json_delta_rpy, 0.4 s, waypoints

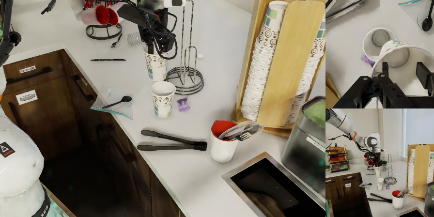R 567 95 237, -1 -1 -100, 1 100 -1, 47. Camera -74 -494 768, 56 50 -66, 66 -75 0

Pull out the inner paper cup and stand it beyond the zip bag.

{"arm": {"position": {"x": 22.0, "y": 79.1, "z": -2.4}, "rotation": {"roll": 0.3, "pitch": -0.2, "yaw": -11.3}}}
